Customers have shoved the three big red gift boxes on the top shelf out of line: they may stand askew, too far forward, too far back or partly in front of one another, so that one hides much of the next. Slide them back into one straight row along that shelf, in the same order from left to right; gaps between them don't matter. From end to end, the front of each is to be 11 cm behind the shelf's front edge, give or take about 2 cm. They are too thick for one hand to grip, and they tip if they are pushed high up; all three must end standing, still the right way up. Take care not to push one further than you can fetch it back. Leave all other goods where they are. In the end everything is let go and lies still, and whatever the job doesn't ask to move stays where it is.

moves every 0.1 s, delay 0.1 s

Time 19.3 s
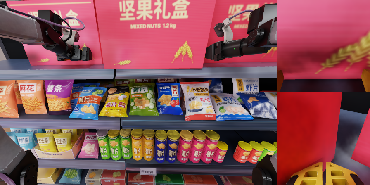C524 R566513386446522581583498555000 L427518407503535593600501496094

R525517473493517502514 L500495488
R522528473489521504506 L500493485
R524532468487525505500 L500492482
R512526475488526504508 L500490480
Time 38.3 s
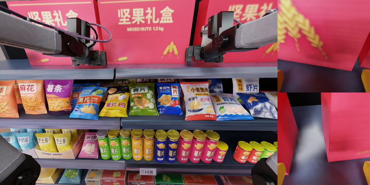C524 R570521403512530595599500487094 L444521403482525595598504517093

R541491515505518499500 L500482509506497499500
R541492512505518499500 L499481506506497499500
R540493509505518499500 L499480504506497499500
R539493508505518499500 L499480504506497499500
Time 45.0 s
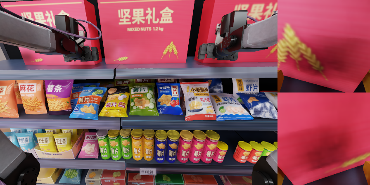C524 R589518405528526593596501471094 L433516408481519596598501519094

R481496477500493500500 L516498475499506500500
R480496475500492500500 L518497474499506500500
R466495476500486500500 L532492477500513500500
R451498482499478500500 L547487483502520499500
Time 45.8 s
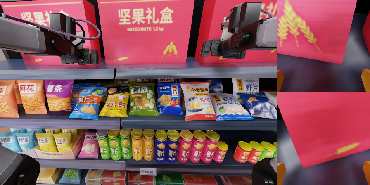C524 R585514394524522595597502475094 L438518397486523596599504513094

R422510501496462499500 L570488498504533497500
R429508500497465499500 L564486499504530497500
R436508502497469499500 L558486502505527497500
R441508503497472499500 L553487505505524496500
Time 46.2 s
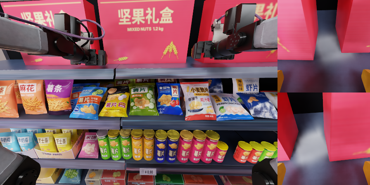C524 R573515395506523597600502493094 L449519396504525597600504495094

R444509504498474499500 L549487507505522496500
R448509505498475499500 L546486509505520496500
R451509506498477499500 L545482509506519496500
R452507506499478499500 L544477508508519496500
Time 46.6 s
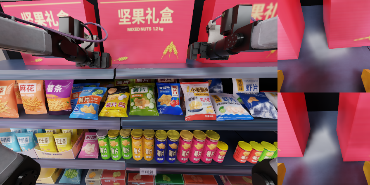C524 R568517396498524597600502502094 L454522396511528595599504487094

R452504506499478499500 L543473508509518495500
R453501506500478499500 L543470508510518495500
R455498505501478499500 L542469508510517495500
R457495504502480499500 L539469507509516495500
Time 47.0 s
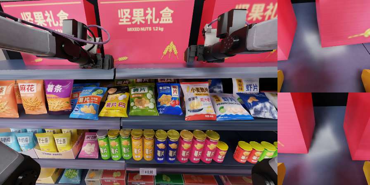C524 R565520397494527596600502506094 L456524397515529594598504483094

R459492502503481499500 L536469505509515495500
R460491502503481499500 L534470505509515495500
R461491502503482499500 L534471504509515495500
R462491502503482499500 L534471504509515495500
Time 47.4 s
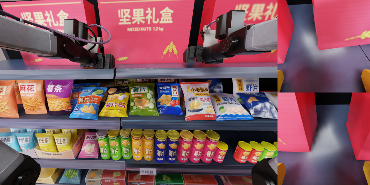C524 R564520397492528596600502508094 L458523398517529594598504481094

R466492501503484500500 L530474503508513495500
R476494500502487501500 L521481501506510496500
R484496500501491501500 L513491500503507497500
R490497499501493501500 L507498499501504499500
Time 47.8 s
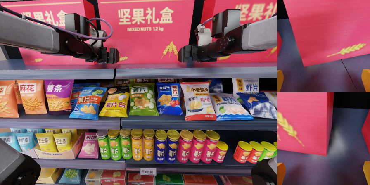C524 R557519398482526595598501518094 L464516399527521594596502472094

R493498499501496501500 L504502499
R496500499 L501502499
L500502500
R500502499 L499502500
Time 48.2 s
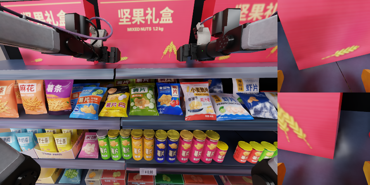C524 R554518397477525594597501523094 L466516399530520593595501469094

R501502500 L499502500
R501503500 L499502500
R501503500 L499502500
R501503499 L499502500
R501503499 L499502500
R502503499 L498502500
R502503499 L498502500
R502503505 L499502508
R502503511 L499502516
R502503517 L500501522
R503500520 L498497523
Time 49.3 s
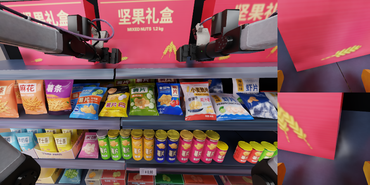C524 R554519399477526594597501524094 L467518401530521593595502469094

R503492519 L498493519
R503486516503500500500 L499491516
R504486514503500500500 L499491512
R504488513 L500493509
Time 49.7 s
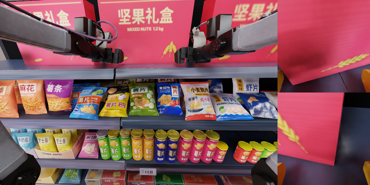C524 R554521403477528593597501524094 L468518407530522593595502469094

R503491511 L502494506
R502492509 L504494504
R502491508 L505494501
R502490507 L508494498
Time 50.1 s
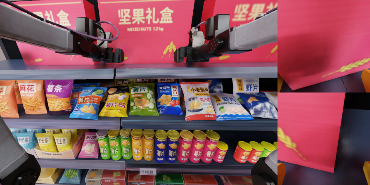C524 R554521406477528593597501524094 L469518408529522593595502470094

R502490506 L511494496
R503491506 L513494493
R502491506 L516494491501502498500
R502491506 L518494490501503497500
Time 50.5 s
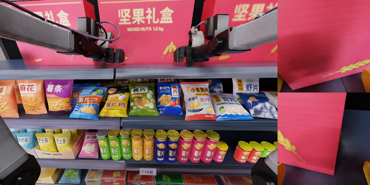C524 R553521407477527593597501524094 L469518408526522594596504473094

R503491505 L518494489501504497500
R503491505 L520494487501505497500
R503491505 L522494486501506497500
R503493504 L523494485501506497500
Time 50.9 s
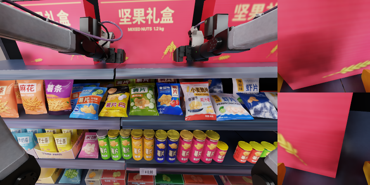C524 R553520407477527593597501524094 L470518408523522595597505476094

R503497502 L522494485501507496500
R503500502 L520494486501507496500
R502500501 L518494487501508496500
L518494487501508496500
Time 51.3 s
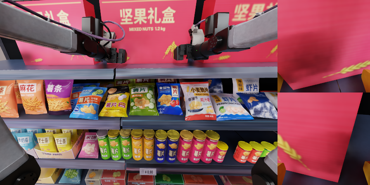C524 R554519408476526594597501524094 L471518407522522595597505477094

L518494487501508496500
L518494487501508496500
L516495488501508497500
L513495490500507497500
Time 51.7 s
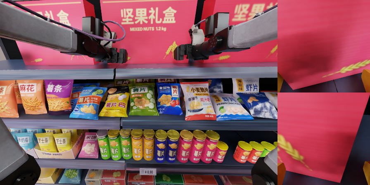C524 R554518408476526594597501524094 L473518406523522595597504475094

L508496495500505498500
L503497498
L500498500
L499498500
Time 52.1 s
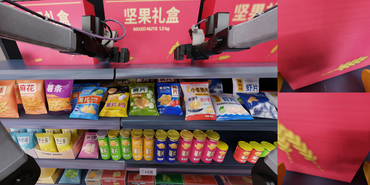C524 R554518408476526594597501524094 L476517404529521593595502470094

L499498501
L498498501
L498498501
L498498501
L498498501
L498498501
L498498501
L499498501
R499500501 L494496487
R498500501 L490493474
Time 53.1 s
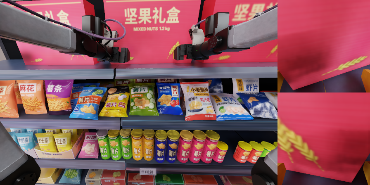C524 R554518408476526594597501524094 L476517404530521593595501470094

R497500502 L478492466
R497502502 L466496466500497501500
R497503503 L461508478497494503500
R496504502 L452522490494492504500
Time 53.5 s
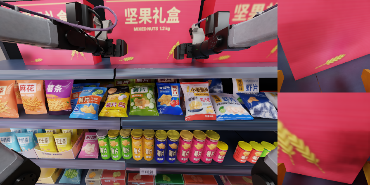C524 R554517409476525594597501524094 L475507391538513592593499462094

R495504502 L443530499492491505500
R495505502 L438531499492491505500
R496505502 L452527500493492505500
R496505503 L455523500494493504500
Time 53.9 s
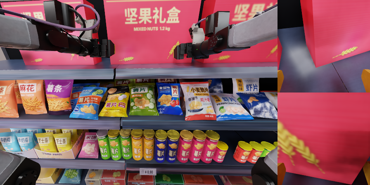C524 R554517409476525594597501524094 L461508388535513593593499464094

R495505503 L452522502494494504500
R493505502 L442525502493493504500
R493505502 L451525503493492503500
R492505501 L455525502493494503500
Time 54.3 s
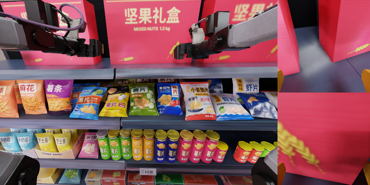C524 R554517409476525594597501524094 L449507388534512593594501465094

R492505501 L453525503493495502500
R491505500 L444525504493494502500
R492505500 L452526504493493502500
R492505500 L456526506492494501500
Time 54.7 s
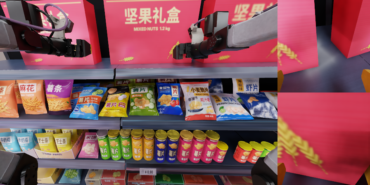C524 R553517409476525594597501525094 L438507387534511593594502466094

R491505499 L453527508492495501500
R490505498 L443527510492494500500
R490505498 L450525510492493500500
R489505497 L453519510494494500500
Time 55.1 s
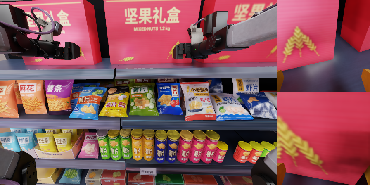C524 R553517409477525594597500523094 L427509387534513593594501465094

R488505497 L451514509495495501500
R487505496 L442514511495494500500
R487505496 L449517510494493500500
R486505495 L451520509494494499500
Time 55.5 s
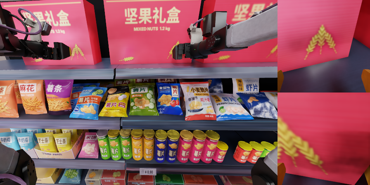C524 R553517409479525594598500522094 L416509389534512593594503465094

R484505494 L449520509494494499500
R483505493 L439519510494493499500
R483505493 L447520509493492499500
R482505492499497502500 L449522509493493498500
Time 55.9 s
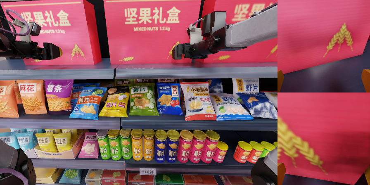C524 R553517409481525595598499520094 L405508390535511593594504465094

R481504492499497502500 L448522509493494498500
R480504491499496502500 L438522510493493497500
R480504491499496502500 L446525508492492497500
R479504490499495502500 L448527507492493496500
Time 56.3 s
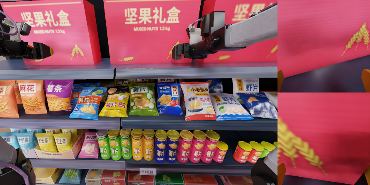C524 R553517409482525595598499519094 L394508393535510593593505464094

R478504489499495502500 L447526508492494496500
R477505488499495503500 L437525510493493496500
R477505488499495503500 L445528507492492495500
R476505488499494503500 L447531508492493495500
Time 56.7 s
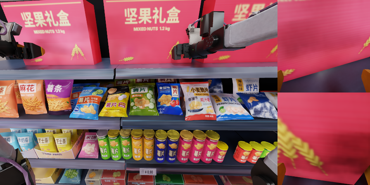C524 R553517409483525595598498518094 L383507395535510593593506464094

R475505487499494503500 L446530509492493495500
R475505486499493503500 L440527512492493495500
R475504486499493503500 L446531508491492494500
R474505486498493503500 L452534508491492493500
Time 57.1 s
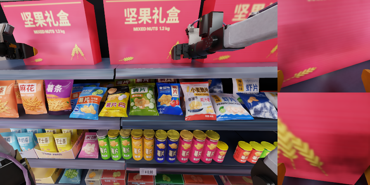C524 R553517409484525596599498517094 L372507398536509593593508463094

R474505486498493503500 L459535509491493493500
R474504486498493503500 L459533511491492494500
R474504486498492503500 L460534510491492494500
R474505486498492503500 L462534507490491493500
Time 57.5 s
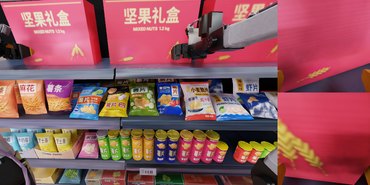C524 R552517409485525596599498516094 L366507402537508593592508462094

R474504486498492503500 L463534505491491493500
R474505486498492503500 L464535504491491493500
R477504487499492502500 L464535504491491493500
R483505492499494502500 L464535505490491493500
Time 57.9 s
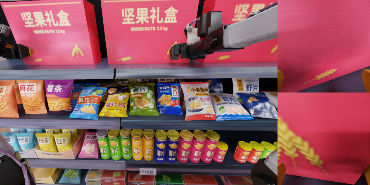C524 R549517407483525595598499518094 L364507404537508592592508462094

R491505497499496501500 L464535504490491493500
R496505500 L467536502490491493500
R497505500 L469537500490491493500
R497505500 L471537499490491493500
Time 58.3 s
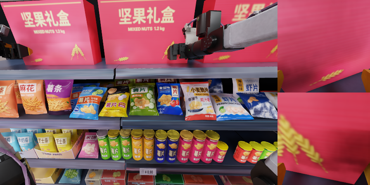C524 R546517405480524595598500521094 L362507405537508592592508462094

R497505500 L471536500491491493500
R497504500 L471535500491491493500
R497504500 L471535500491491493500
R498504500 L474532500491492494500
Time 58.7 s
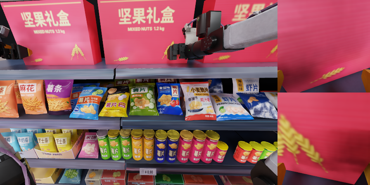C524 R546517405479524595598501521094 L360509405537509593593506463094

R499504501 L481523500493493496500
R499504501 L491510501496495499500
R499504501
R499504501 L501495501
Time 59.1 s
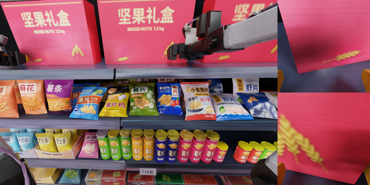C524 R546517405478524595598501522094 L354518405531515594595498469094

R500504501 L502495500
R500504501 L503494500
R500504501 L503494500
R499504501 L503494500
R499504501 L502494499
R500504501 L502495499
R500504501 L502495499
R500503500 L502495499
R502501493 L502495506
R505499485 L502495514
R507495478 L501495519
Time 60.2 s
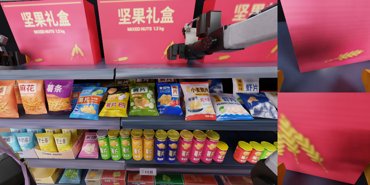C524 R546517405478524595597501522094 L353517405530515594595499470094

R508491472 L502503524
R511484470 L502517524498501496500
R514478471500504500500 L500527523495500493500
R516472472502506500500 L499528518495499493500
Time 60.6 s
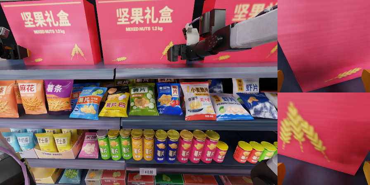C524 R543518398471527592595502530094 L355510409530512595595506469094

R524467476504510499500 L500522515496499494500
R529463480505513499500 L503518511497499495500
R530461481505514499500 L505518510497499496500
R530456483506515499500 L507519507497500496500
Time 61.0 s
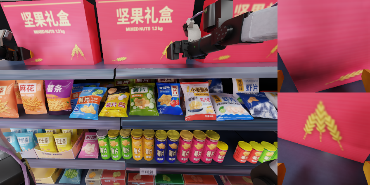C524 R540516389465531589593504535094 L356512411530513595595504469094

R530449483508515499500 L510519503497500495500
R530445484510516499500 L512514499498500496500
R532447486510516499500 L514506497
R533451489509517499500 L514495496
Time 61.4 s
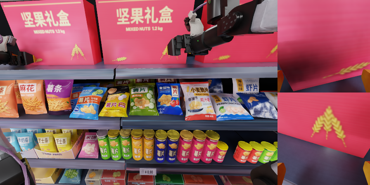C524 R539511384464532587593504537094 L357519412530515594595499469094

R534458493509517499500 L513490498
R534461494509517499500 L513491499
R533461494509517500500 L514493499
R533457494510517500500 L515494498
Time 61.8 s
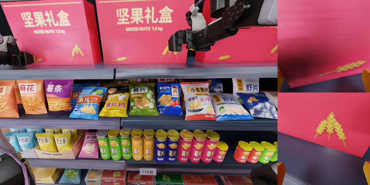C524 R539509382463533587593504538094 L358518411529515595596500471094

R533454494511517500500 L516494498
R533454493511517500500 L517494497
R533455493511517500500 L518494497500503498500
R533459495510518500500 L518494498500503498500
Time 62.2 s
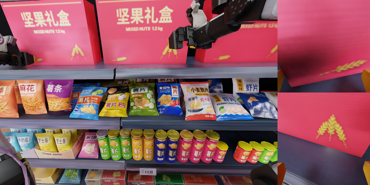C524 R539506381463533587592504538094 L358518410527515595596501473094

R534462497510518500500 L517494499500503498500
R535464498510518500500 L517495499501504498500
R535464499511518500500 L517495499501504498500
R535463499511518500500 L517495499501504498500
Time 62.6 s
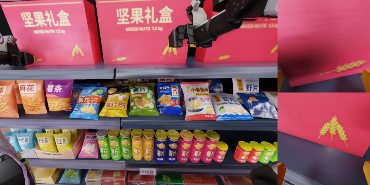C524 R538505380462534586592504538094 L358518410526516595596501473094

R535463499511518500500 L516495500500504498500
R533466500510517499500 L514495501501504498500
R529477502508516499500 L512496502501504499500
R524491505504514498500 L511497502501504499500
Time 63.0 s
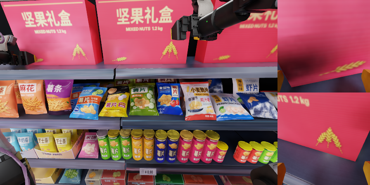C524 R541497378466527590594503534094 L359518409526516595596500473094

R518501507501511498500 L508497502501504500500
R513502507501508498500 L505498501
R509502506500505499500 L503498500
R504502505
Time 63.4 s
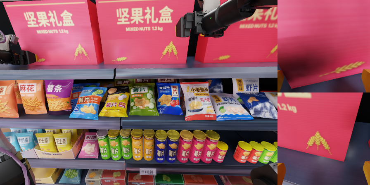C524 R546495379475525593597501526094 L361517410529515595596499471094

R500502504
R498502503
R498503503
R498503502
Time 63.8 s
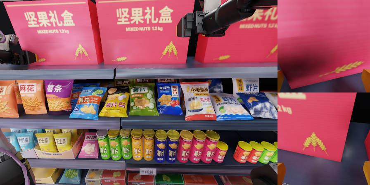C524 R547495380477525594597501523094 L362517409530515594595499470094

R498502501
R498501500
R498501500
R498501500
